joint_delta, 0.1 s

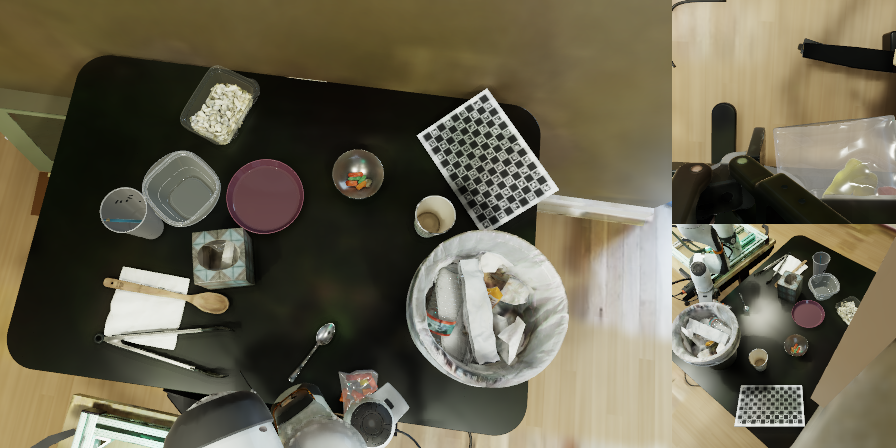R joints -41 32 -17 -153 -13 180 -50, 157 -320 -4, -17 -2 -99, -11 99 0, 84. Camera 340 -230 1188, 21 5 -98, 20 -98 0

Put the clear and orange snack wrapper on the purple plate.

R501500500499500499501460
